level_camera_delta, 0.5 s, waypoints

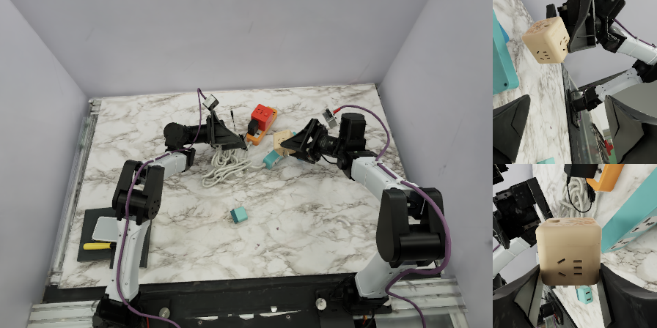R 122 756 444, -75 40 52, 48 88 2, 58. L -32 740 459, 99 -14 4, -12 -93 -36, 83. Camera 889, -1 89 45, 100 1 0

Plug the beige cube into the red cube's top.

R455475497523471526459 L500500500500500500501
